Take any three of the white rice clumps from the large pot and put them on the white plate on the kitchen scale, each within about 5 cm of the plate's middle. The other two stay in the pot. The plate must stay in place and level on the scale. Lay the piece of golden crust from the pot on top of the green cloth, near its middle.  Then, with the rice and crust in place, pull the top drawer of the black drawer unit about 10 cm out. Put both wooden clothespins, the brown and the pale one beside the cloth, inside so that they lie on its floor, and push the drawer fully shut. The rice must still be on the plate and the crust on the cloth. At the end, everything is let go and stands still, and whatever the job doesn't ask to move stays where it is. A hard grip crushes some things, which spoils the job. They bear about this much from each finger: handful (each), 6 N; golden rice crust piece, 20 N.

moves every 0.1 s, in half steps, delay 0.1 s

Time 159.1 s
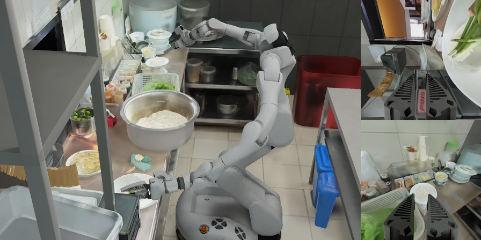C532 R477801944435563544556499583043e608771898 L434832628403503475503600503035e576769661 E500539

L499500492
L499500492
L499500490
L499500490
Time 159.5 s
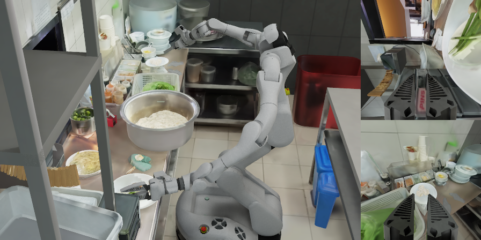C532 R477801944435563544556499583043e608771898 L433832626403503475503600503035e576769661 E500539

L499498492
L499500492
L499500490
L499500490
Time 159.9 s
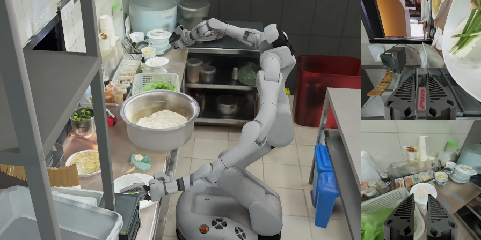C532 R477801944435563544556499583043e608771898 L433832625403503476503600503035e575769661 E500539

L500500500
L500500500
L502500496
L503502492
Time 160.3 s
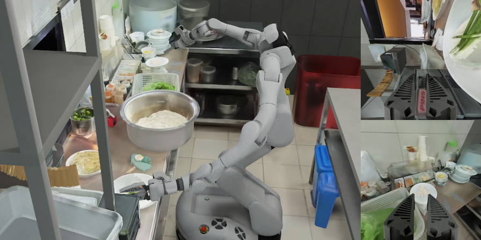C532 R477801944435563544556499583043e608771898 L433831626403503476502600503035e575769661 E500539

L503502494
L501500494
L501500494
L501500494500500500474
L502500496500500500474
L500500500500500500490
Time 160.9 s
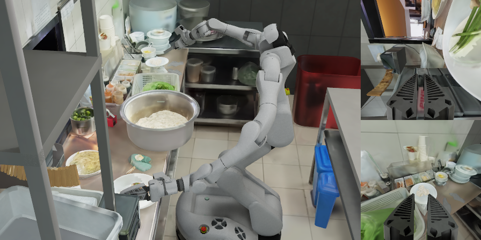C532 R477801944435563544556499583043e608771898 L433832625403503476503600503016e575769661 E500539

hold
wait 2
L501500506500500500506
L501500510
L505500522
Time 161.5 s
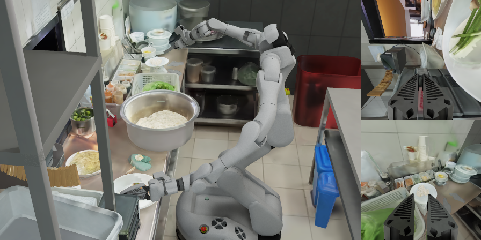C532 R477801944435563544556499583043e608771898 L433832626403503476503600503013e576769661 E500539

L506500532
L509502543
L510502551
L511502557
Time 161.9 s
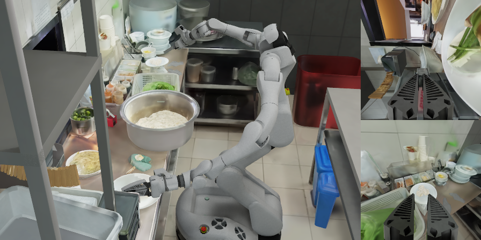C532 R477801944435563544556499583043e608771898 L434832635403503476503600503013e578769660 E500539

L510502553
L508502533
L507502527
L507500527
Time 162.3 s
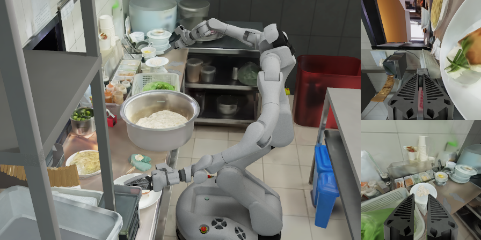C532 R477801944435563544556499583043e608771899 L435831643403503476502600503013e580769660 E500539

L507500525
L504502516
L503502512
L504500514
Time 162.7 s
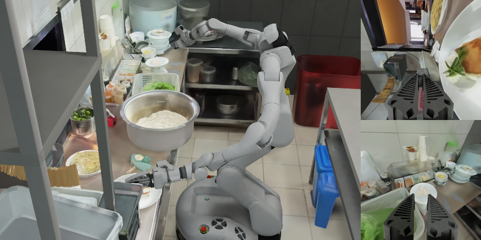C532 R477801944435563544556499583043e608771899 L436831647403503476503600503013e580769660 E500539

L504500516
L504500514
L501500508
L501500508
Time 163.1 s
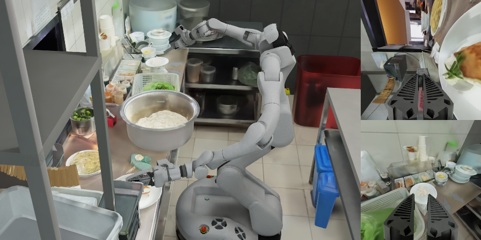C532 R477801944435563544556499583043e608771899 L436831649403503476503600503013e581770660 E500539

L501500510
L502500514
L503500510
L503500506
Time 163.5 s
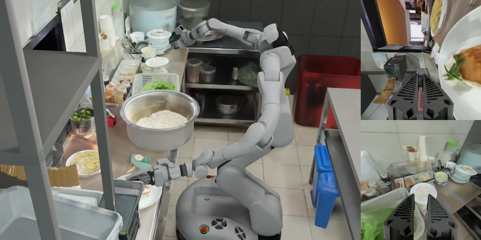C532 R477801944435563544556499583043e608771899 L437831651403503475503600503013e581770660 E500539

hold
hold
hold
L500500500500500500521
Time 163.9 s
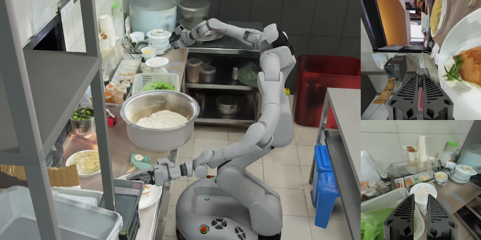C532 R477801944435563544556499583043e608771899 L437831651403503476503600503013e581770660 E500539

L500500500500500500521
L500500500500500500513
hold
hold
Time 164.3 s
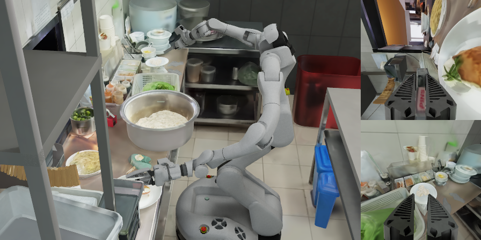C532 R477801944435563544556499583043e608771899 L437832651403503476503600503032e581770660 E500539

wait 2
L501500506
L501500512
L505502524502500500500
L506502532506498501500
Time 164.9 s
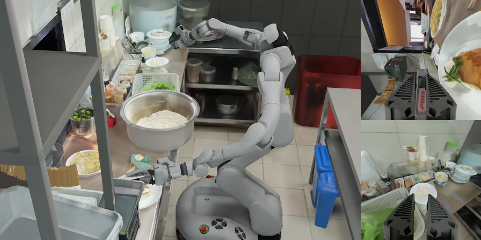C532 R477801944435563544556499583043e608771899 L437831654403503476503600503032e581771660 E500539

L509504541514496500500
L511504545520492502500
L514506547527490503500
L513508545534488502500
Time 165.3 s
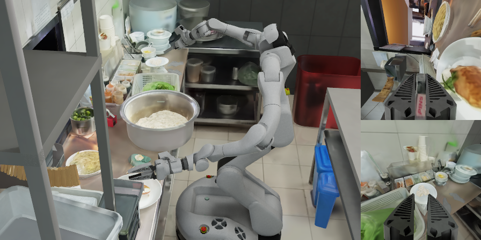C532 R477801944435563544556499583043e608771899 L439831661404505472501599514032e582774661 E500539

L513510543536488502500
L515510543536488502500
L515510543539488503500
L515508544539488503500
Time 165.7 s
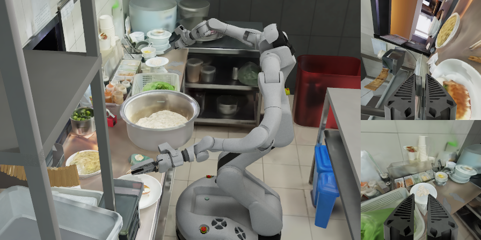C532 R477801944435563544556499583043e608771899 L441832669407511466496592538032e585780664 E500539

L515512544538486501500
L513510545538486501500
L513508545539488503500
L513508543539488503500e523548540
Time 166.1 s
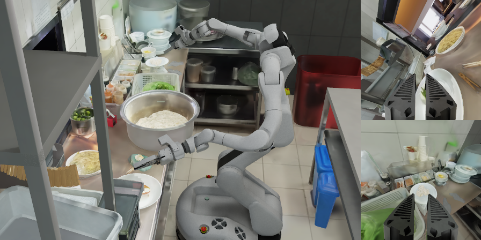C532 R477801944435563544556499583043e608771899 L444833677410518461490579561032e588787669 E500539

L515510543538488501500e524548546
L516514548540488501500
L514518549540488501500
L513520543539486503500
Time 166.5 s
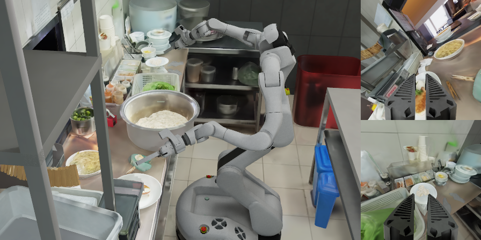C532 R477801944435563544556499583043e608771899 L447835686413529459481556580032e593797679 E500539

L511526541539488505500
L509532541539488505500
L508542537539488505500
L506548536539488507500e527532559
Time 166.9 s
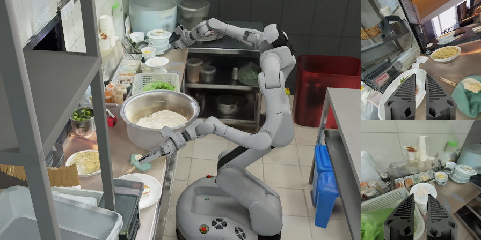C532 R477801944435563544556499583043e608771899 L449841693416536461472533590032e596803688 E500539

L508552533537488508500e527528559
L508552535535490506500
L505534522523494503500
L497528512517496504500
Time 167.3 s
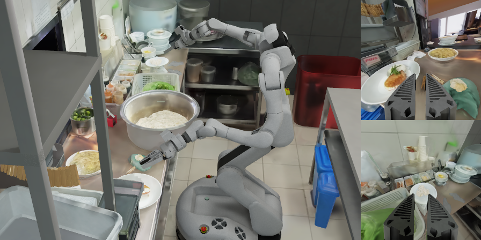C532 R477801944435563544556499583043e608771899 L450849698417541463465513593032e600807696 E500539

L495530509517496504500
L495530507516496502500
L497518504510498501500
L492510503506498501500
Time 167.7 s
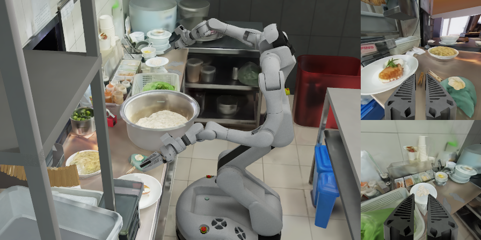C532 R477801944435563544556499583043e608771899 L450856699417543465463503593032e601808699 E500539

L490510501506498503500
L490508499506498503500
L490508499
L490504501
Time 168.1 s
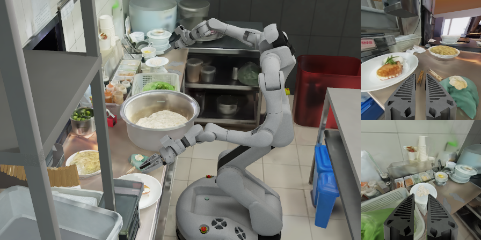C532 R477801944435563544556499583043e608771899 L449858699417543465461501592032e600808700 E500539

L490504499
L490504497
L490502497
L492498499
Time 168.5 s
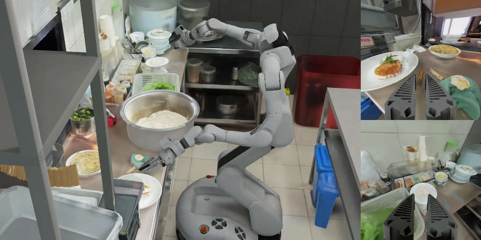C532 R477801944435563544556499583043e608771899 L448860698417544465461500592032e599808700 E500539

L494494501
L494494501
L494494501
L496496500
hold
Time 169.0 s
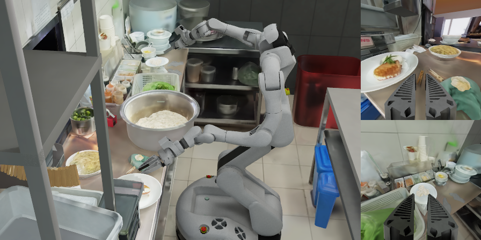C532 R477801944435563544556499583043e608771899 L448859698417543465461500592032e599808700 E500539

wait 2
L496502498
L494506497
L493506495
L493506495
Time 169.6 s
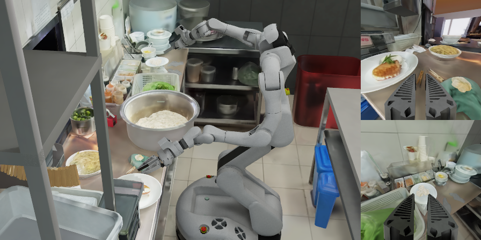C532 R477801944435563544556499583043e608771899 L447860698417543465461500592032e598808700 E500539

L491506495
L491506495
L491506495
L493508495
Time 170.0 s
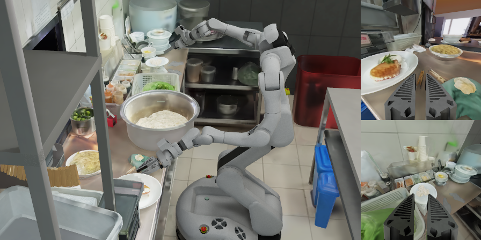C532 R477801944435563544556499583043e608771899 L445862697417543465461500592032e596808700 E500539

L494506497
L494506497
L494508497
L496506497
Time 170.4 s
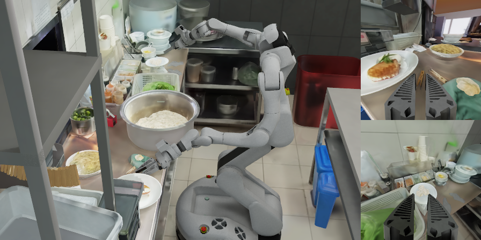C532 R477801944435563544556499583043e608771899 L444863696417543465461499592032e595808700 E500539

L498504498
L500502500
L500504500
L500506500
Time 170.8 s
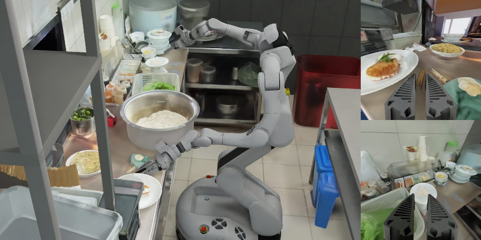C532 R477801944435563544556499583043e608771899 L444864696417543465461499592032e595808700 E500539

L500506502
L500504502
L500504502
L500504502
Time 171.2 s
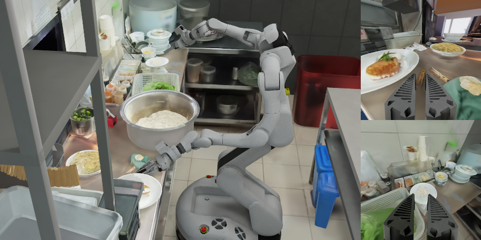C532 R477801944435563544556499583044e608771899 L444865695417543465461499592032e595808700 E500539

L498506504
L498506504
L500500500
L500500500
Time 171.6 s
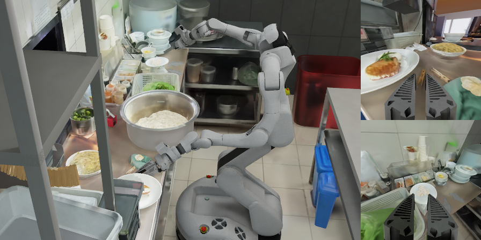C532 R477801944435563544556499583044e608771899 L443866695417543465461499592032e594808700 E500539

hold
L502504500
L502504500500500500476
L502502500500500500476
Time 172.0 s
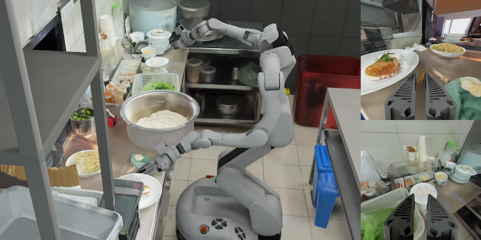C532 R477801944435563544556499583044e608771899 L443865695417543465461499592017e594808700 E500539

L504496503500500500491
L505490505
L511480511
L518468518
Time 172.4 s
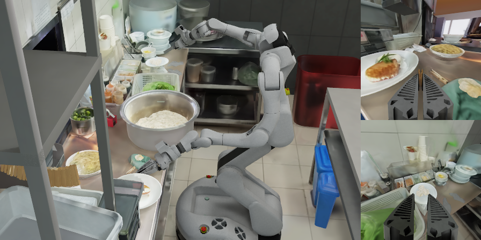C532 R477801944435563544556499583044e608771899 L443863696416542465461499592011e595808700 E500539

L521458526500500498505
L524456531
L517474522
L509498511
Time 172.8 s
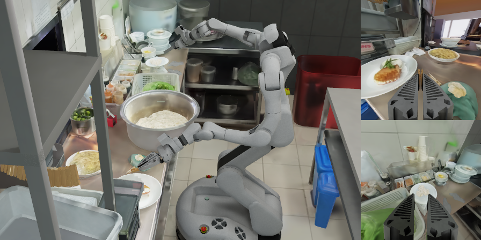C532 R477801944435563544556499583044e608771899 L446854699417542465461500592011e598808701 E500539

L505506505
L502506504
L502506504
L503504506
L502504504
L502504502
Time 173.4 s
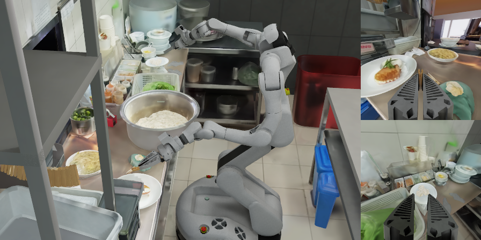C532 R477801944435563544556499583044e608771899 L447854700417543465461500592011e599808701 E500539

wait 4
L499496494
L499490488500502500500
L495476472500506496500
L493466461499508494500
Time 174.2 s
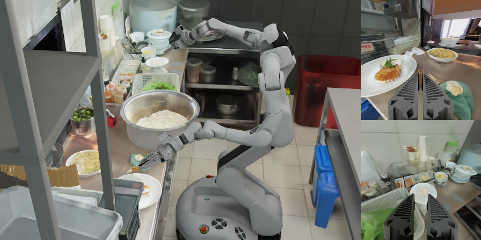C532 R477801944435563544556499583044e608771899 L447853699417544466462499593011e599808699 E500539

L492456451497510494500
L492452449497512494500
L489450445497512494500
L490450447497512492500
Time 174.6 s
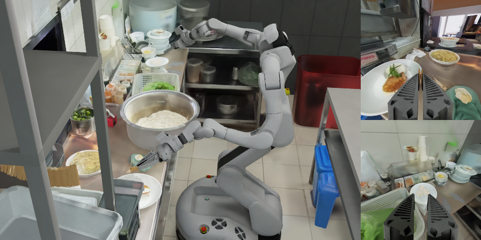C532 R477801944435563544556499583044e608771899 L446846690417548472469501595011e599805691 E500539

L489448445497512492500
L485446445497512494500
L485450441497510494500
L485452439497510494500
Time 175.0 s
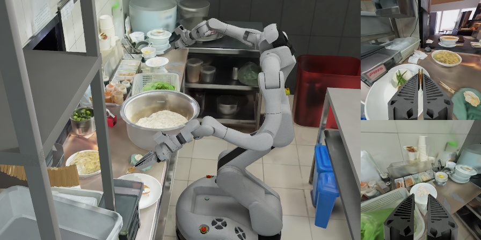C532 R477801944435563544556499583044e608771899 L445838679418553479477503597011e597799681 E500539

L486456435497510494500
L486460433497510494500
L486460433497510494500
L486460433497510494500
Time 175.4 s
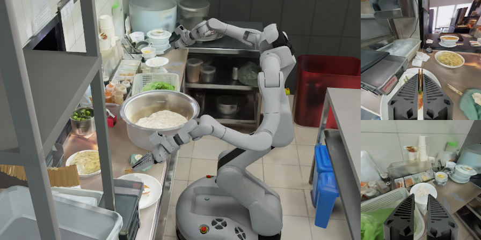C532 R477801944435563544556499583044e608771899 L442830666419557486486504599011e593789670 E500539

L486458431496510497500
L486458429498510496500
L486458429497510494500
L486454429497510494500
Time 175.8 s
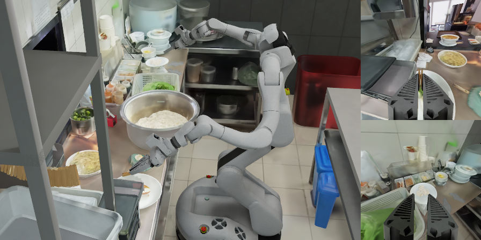C532 R477801944435563544556499583044e608771899 L441826655421561491493505600011e591779662 E500539

L486460429498508496500
L483466427498506498500
L484482431
L484492431496502500500
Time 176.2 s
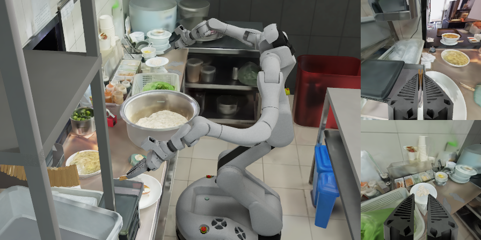C532 R477801944435563544556499583044e608771898 L438821641423564495499506600011e587766656 E500539

L484514448
L481520458
L485512478
L486508488
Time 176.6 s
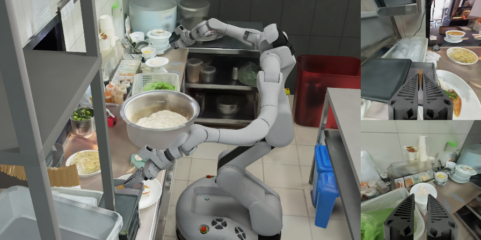C532 R477801944435563544556499583044e608771898 L437826633424564495500507600011e584763655 E500539

L487516493
L488518497
L488510499
L490506499
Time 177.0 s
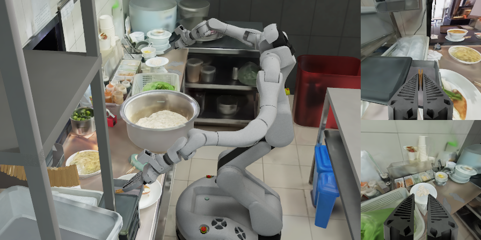C532 R477801944435563544556499583044e608771898 L435831632424564495499507600011e583764656 E500539

L490504499
L492504499
L492502499
L492502499
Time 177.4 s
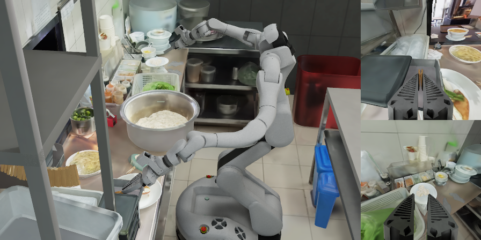C532 R477801944435563544556499583044e608771898 L434834632423564495499507600011e582765657 E500539

L490502501
L490502501
L492496501500500502514
L496494498500500502510
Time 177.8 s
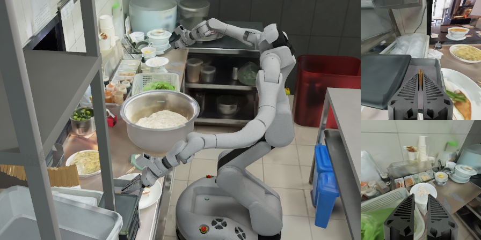C532 R477801944435563544556499583044e608771898 L434835632423564495499507600013e581765657 E500539

L496494498500500502505
L496494498
L496492498
L496492498
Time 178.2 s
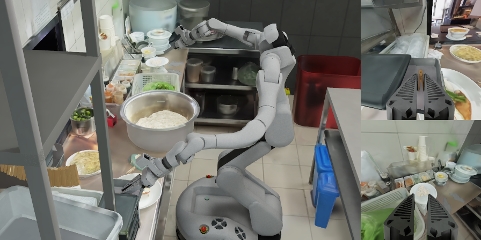C532 R477801944435563544556499583044e608771898 L434836632423564495499507600021e581765657 E500539

L498494498
L498496498
hold
hold
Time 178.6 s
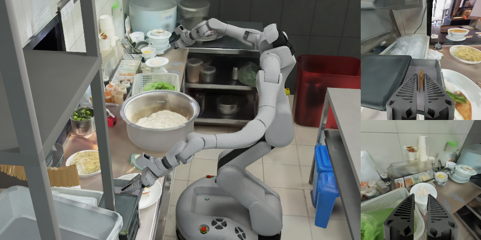C532 R477801944435563544556499583044e608771898 L433835632423563495499507600021e581765657 E500539

hold
L500492500
L502484502
L504466502
L508456501
L505450507
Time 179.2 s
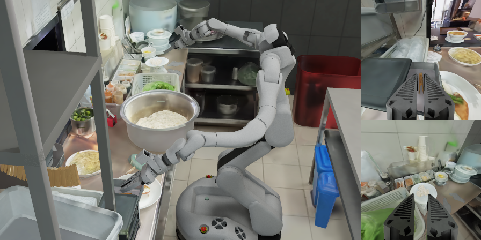C532 R477801944435563544556499583044e608771898 L433829632422563495499507600021e582764657 E500539

L504452516500496498500
L498468530500492500500
L491482543500492502500
L485506560502490502505
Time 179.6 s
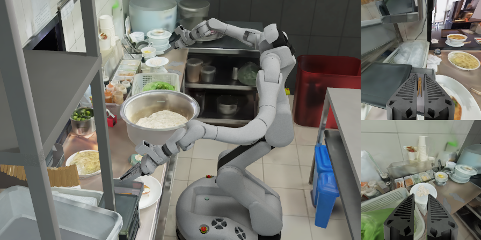C532 R477801944435563544556499583044e608771899 L433821636422562492496508600021e582765657 E500539

L482514567502488504505
L481520575504488503506
L481524577504488502500
L479522577504488502515
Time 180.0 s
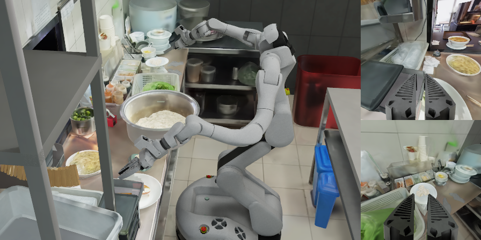C532 R477801944435563544556499583044e608771899 L429824649422560484485507599027e579777665 E500539

L477520579504488503514
L477520577502488504507
L479522575502488504500
L478518573502488504500
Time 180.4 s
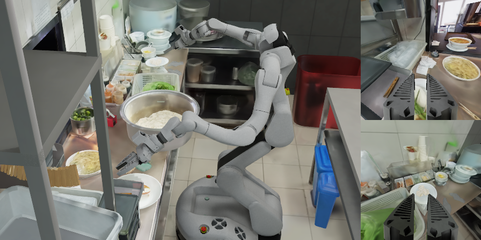C532 R477801944435563544556499583044e608771899 L426827661422559478476505597039e574786674 E500539

L477516573502488504500
L477516573503488506500
L478516571503488506500
L482524571504488502500
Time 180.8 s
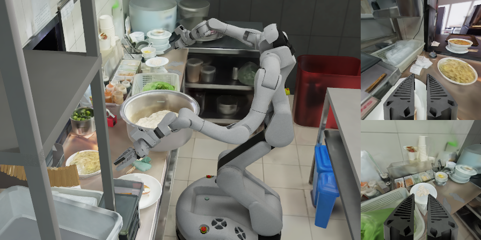C532 R477801944435563544556499583044e608771899 L422831674423557471467504594039e569793686 E500539

L486526568506490497500
L495532563507492493500
L501536558507494491500
L509544557509498487500
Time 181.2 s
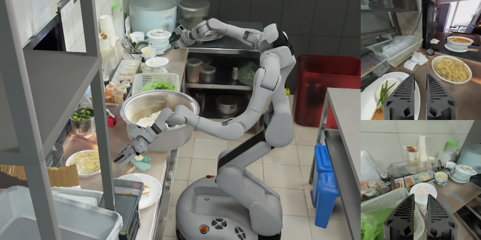C532 R477801944435563544556499583044e608771899 L420838686427560468461502592039e564796697 E500539

L515548555510500483500
L518552552510500481500
L518548548510500481500
L512530533507500487500
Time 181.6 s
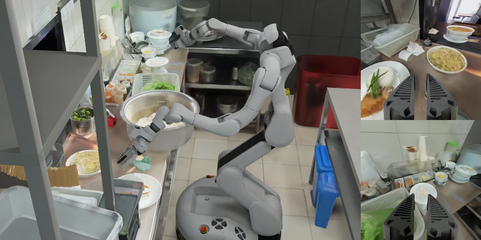C532 R477801944435563544556499583044e608771899 L423848696435570471460501592039e560795703 E500539

L509524525505500491500
L513530523505500491500
L513530521505502493500e497504523
L508520515503502496500e498504520
